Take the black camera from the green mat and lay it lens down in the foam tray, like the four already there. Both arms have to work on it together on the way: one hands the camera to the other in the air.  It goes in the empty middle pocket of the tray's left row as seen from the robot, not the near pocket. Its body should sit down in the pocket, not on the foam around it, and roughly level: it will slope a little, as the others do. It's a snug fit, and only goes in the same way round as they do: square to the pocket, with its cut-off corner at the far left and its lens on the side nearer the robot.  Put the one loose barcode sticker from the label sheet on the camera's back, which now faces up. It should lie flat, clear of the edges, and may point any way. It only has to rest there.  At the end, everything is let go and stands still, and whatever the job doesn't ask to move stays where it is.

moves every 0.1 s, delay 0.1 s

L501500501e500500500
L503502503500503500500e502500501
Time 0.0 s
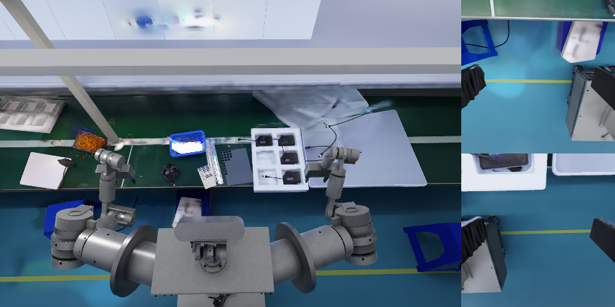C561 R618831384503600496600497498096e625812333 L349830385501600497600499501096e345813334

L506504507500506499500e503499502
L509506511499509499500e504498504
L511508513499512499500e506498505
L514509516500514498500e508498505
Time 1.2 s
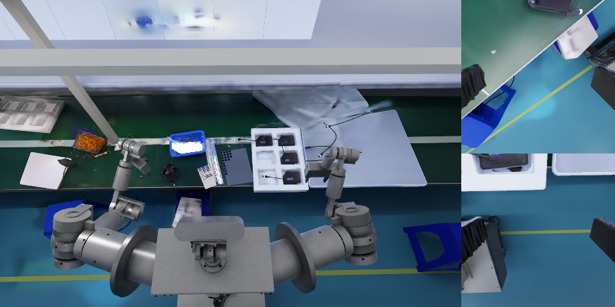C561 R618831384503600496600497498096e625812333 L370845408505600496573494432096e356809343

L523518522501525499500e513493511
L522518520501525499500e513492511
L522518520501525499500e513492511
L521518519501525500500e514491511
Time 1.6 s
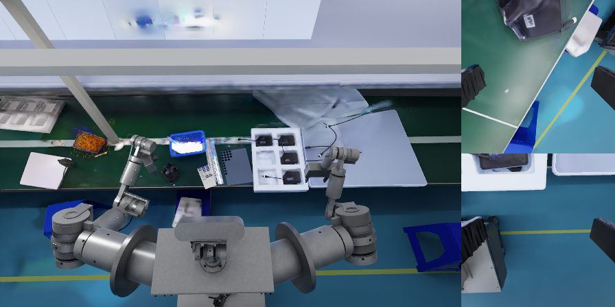C561 R618831384503600496600497498096e625812333 L382854419505600497536495407096e362805348

L520516517502525501500e513492510
L519516515502524501500e512492509
L517516514501522500500e512491509
L515515513501521500500e511491509
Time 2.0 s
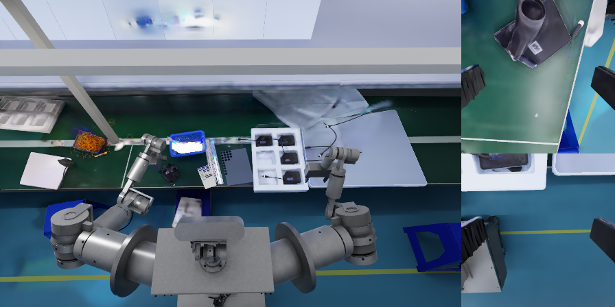C561 R618831384503600496600497498096e625812333 L389861426503600498503498400096e367802352

L513513512501520501500e510492508
L511512510501518501500e510492507
L510511509501517501500e509493506
L508509507501515501500e508494505
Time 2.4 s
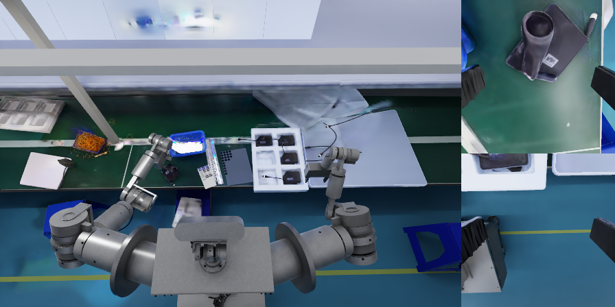C561 R618831384503600496600497498096e625812333 L395867432501600499470500405096e372798355

L506507505501512501500e506495504
L505506504500509501500e505495504
L503504503500507501500e504496503
L502502502500504500500e502498501
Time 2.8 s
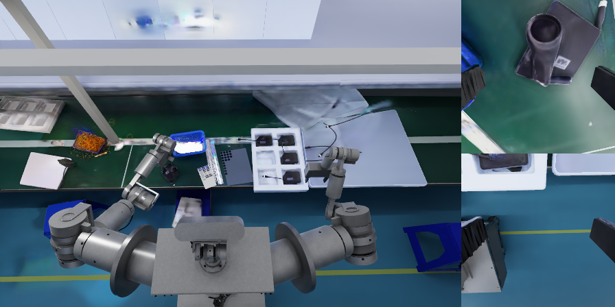C561 R618831384503600496600497498096e625812333 L397870434500600500457500410096e374797357

Le501499501
hold
hold
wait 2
L501506498500500500463
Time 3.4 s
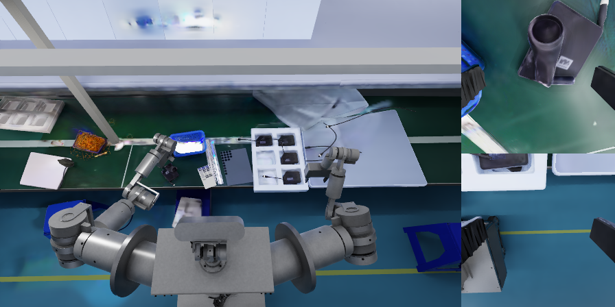C561 R618831384503600496600497498096e625812333 L397870434500600500455500411096e374796357

L501512497500500500463
L500513497500500500488
L501512498
L501510498
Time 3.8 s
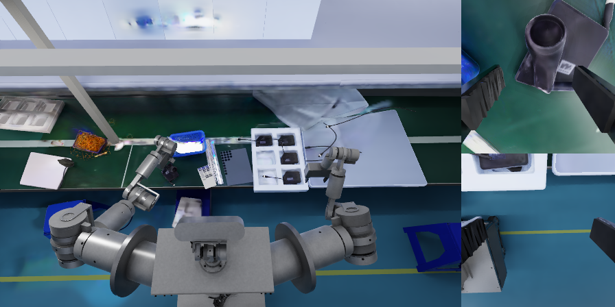C561 R618831384503600496600497498096e625812333 L398874433500600501455501411061e375797356

L500509498
L500507498
L501506498
L501507498
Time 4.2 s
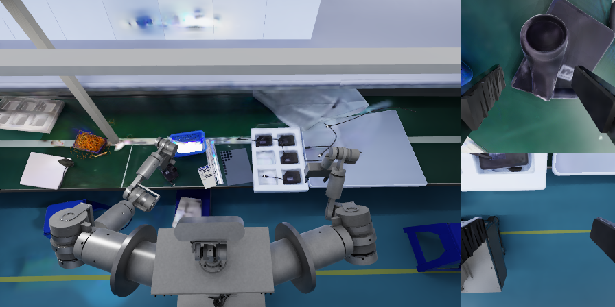C561 R618831384503600496600497498096e625812333 L398878433500600501455501411060e375798355

L500507498
L500506499
L500505499
L500504499
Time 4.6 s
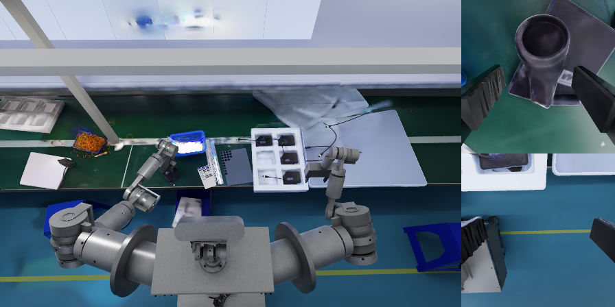C561 R618831384503600496600497498096e625812333 L398881432500600500455501411060e375798355

L500504499
L500504499
L500504499
L500503499
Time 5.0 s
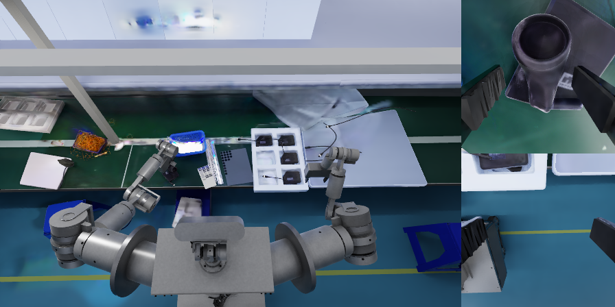C561 R618831384503600496600497498096e625812333 L398883432500600500455501411060e375798355

L501503499
L501503500
L500502500
L500502499
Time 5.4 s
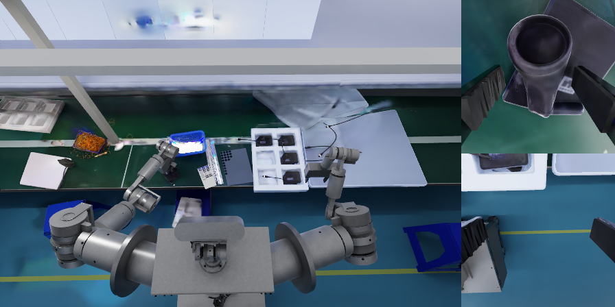C561 R618831384503600496600497498096e625812333 L399884431500600500455500411060e376798355

L500502499
L500502500
L500502500
L500502499
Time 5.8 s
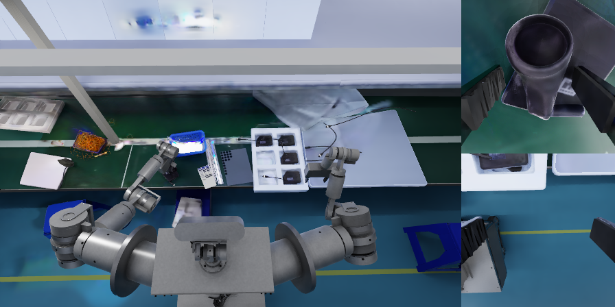C561 R618831384503600496600497498096e625812333 L399885431500600500455500411060e376798354

L500503499
L500503500
L500502500
hold
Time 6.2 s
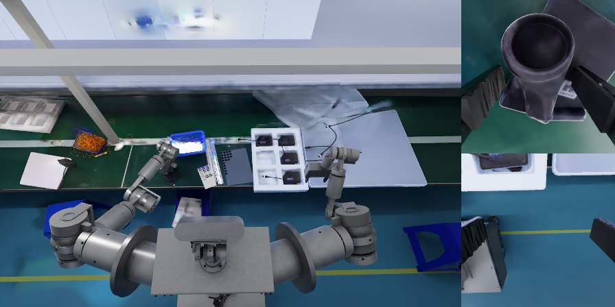C561 R618831384503600496600497498096e625812333 L399886431500600500455500411060e376798354

hold
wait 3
L500500500500500500460
L500500500500500500460
L500500500500500500462
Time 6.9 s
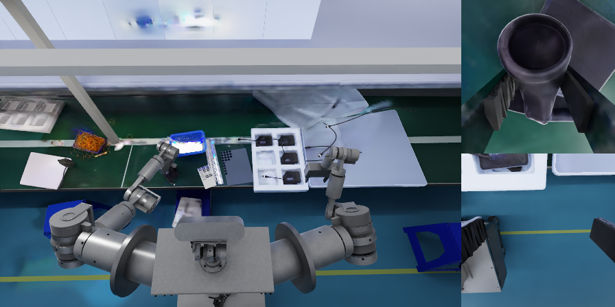C561 R618831384503600496600497498096e625812333 L399886431500600500455500411038e376798354

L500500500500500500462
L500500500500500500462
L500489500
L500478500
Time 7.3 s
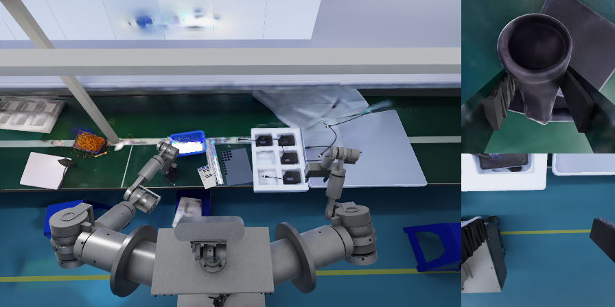C561 R618831384503600496600497498096e625812333 L399885431500600500454500411039e375798354

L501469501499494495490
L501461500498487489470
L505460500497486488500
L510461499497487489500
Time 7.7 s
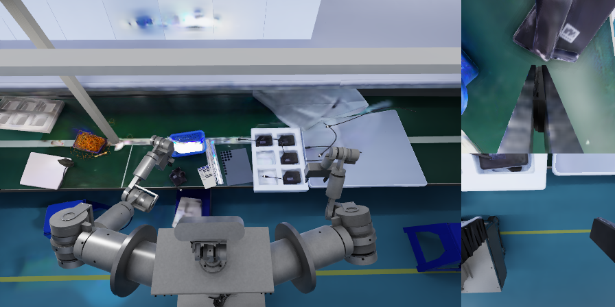C561 R618831384503600496600497498096e625812333 L400870431511599498465502406000e373799354

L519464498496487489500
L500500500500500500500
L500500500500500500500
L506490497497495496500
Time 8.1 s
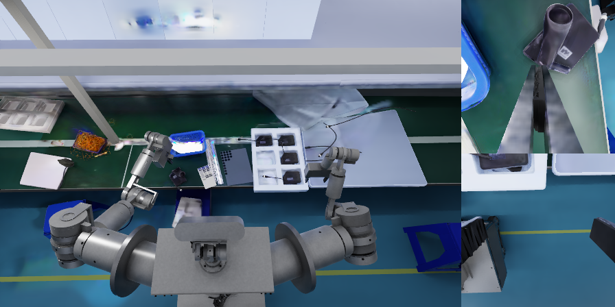C561 R618831384503600496600497498096e625812333 L403861429521598496477501403000e372799355

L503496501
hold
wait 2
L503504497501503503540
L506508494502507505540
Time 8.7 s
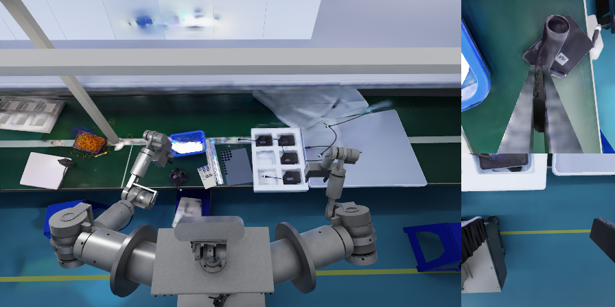C561 R618831384503600496600497498096e625812333 L405860429520598496476501403021e373799355

L507508494502507505540
L506507495501506504540
L506507495501506503538
L505506495502505504520
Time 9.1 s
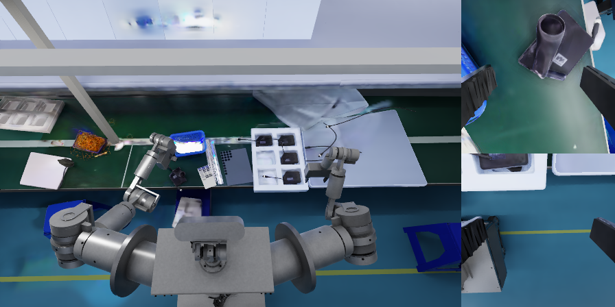C561 R618831384503600496600497498096e625812333 L407863427514599497468501405084e375799353

L505505495501505504500
L505505496501505503500
L504504497501504502500
L503504497500503502500
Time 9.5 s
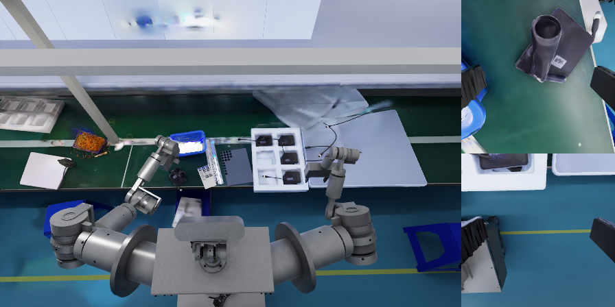C561 R618831384503600496600497498096e625812333 L409865425509600498460502408095e378800352

L502503498501502502500
L503503498501503502500
L503503498500503502500
L502502498500502501500
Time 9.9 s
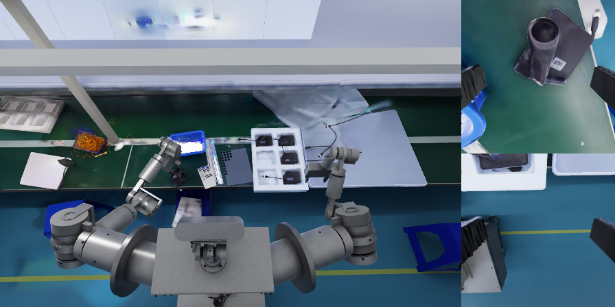C561 R618831384503600496600497498096e625812333 L410867424506600498457501410095e379801351

L502503498501502501500
L502503498501502501500
L502502498500502501500
L501501499500502501500
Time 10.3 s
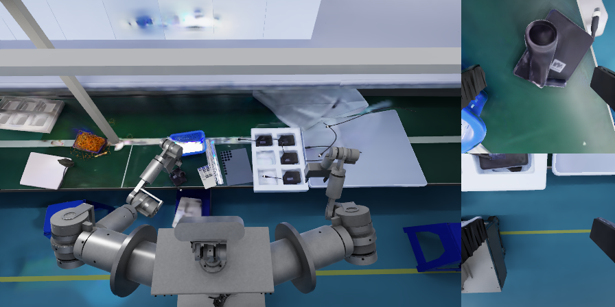C561 R618831384503600496600497498096e625812333 L411868424504600499454501411095e379801350

L501501499501502501500
L502502499
L502502499500501501500
L501501499500502502500
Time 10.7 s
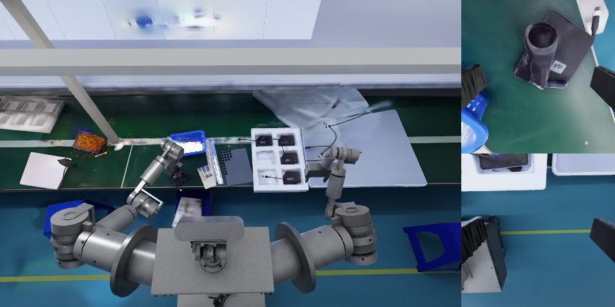C561 R618831384503600496600497498096e625812333 L412869423502600499452501412095e380801350

L501501499
L501502499
L501502499500501501500
L501501499501502501500
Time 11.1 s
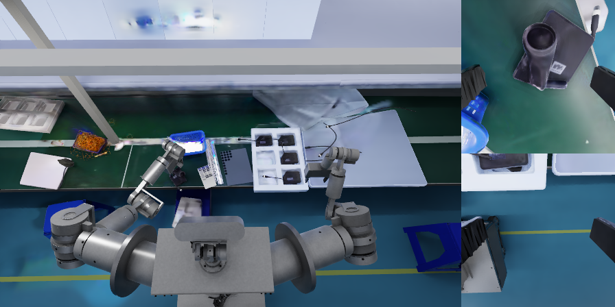C561 R618831384503600496600497498096e625812333 L412869423501600500451500413095e380801350

L502501499
L501502498500501501500
hold
hold
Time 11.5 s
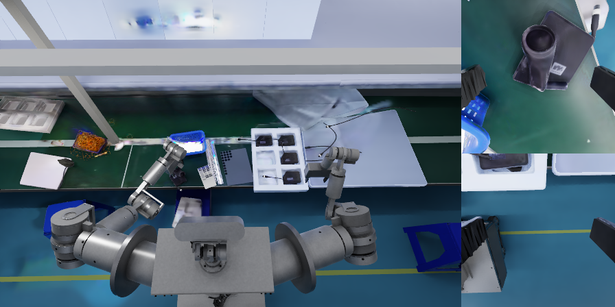C561 R618831384503600496600497498096e625812333 L413870423500600501449500414095e381801349

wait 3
L501511501e501500500
L501533501500502500500e501500499
L499547500e502501499
L497537498499501500500e502500499
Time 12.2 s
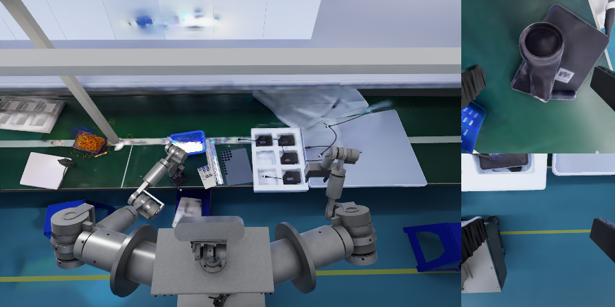C561 R618831384503600496600497498096e625812333 L413882423500600501448501415095e381801349

L498515497e500500499
L500502499
hold
hold
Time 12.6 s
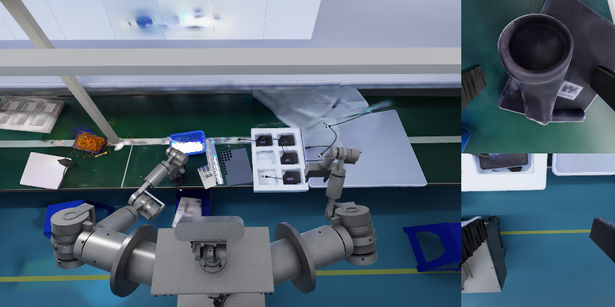C561 R618831384503600496600497498096e625812333 L413886422500600500447500415095e382801349

hold
L500500500500500500460
L500500500500500500460
L500500500500500500460
L500500500500500500460
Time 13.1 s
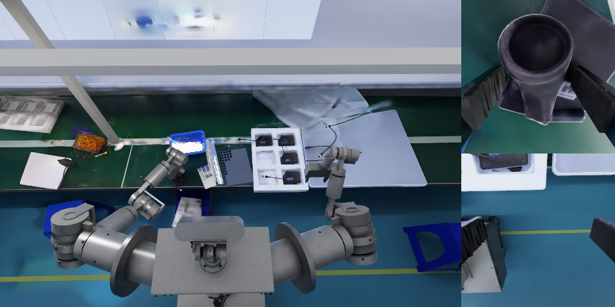C561 R618831384503600496600497498096e625812333 L413886422500600500447500415049e382801349

L500500500500500500461
L500500500500500500462
L500500500500500500462
hold
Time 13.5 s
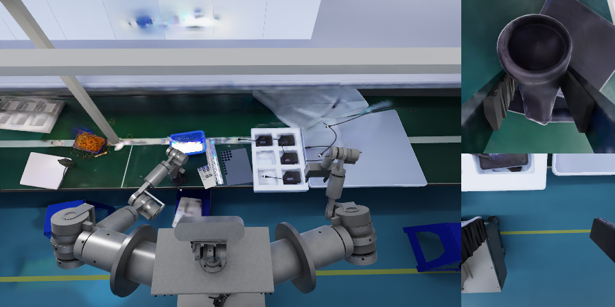C561 R618831384503600496600497498096e625812333 L413886422500600500447500415039e381802349

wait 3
L500489500
L500478500
L500470501499494495490
L501464501498487489490
L504463501498486488490
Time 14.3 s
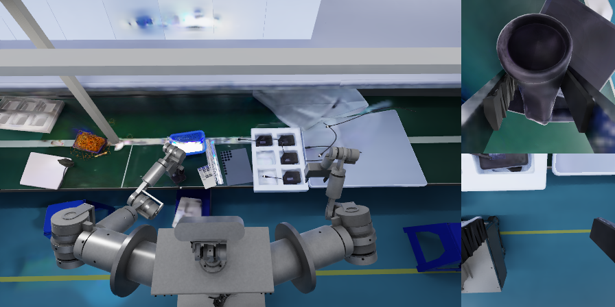C561 R618831384503600496600497498096e625812333 L413873422508600499456502410039e380802349

L507464500497486488490
L515466499496486488490
L521468499495487489490
L526472498494487489490
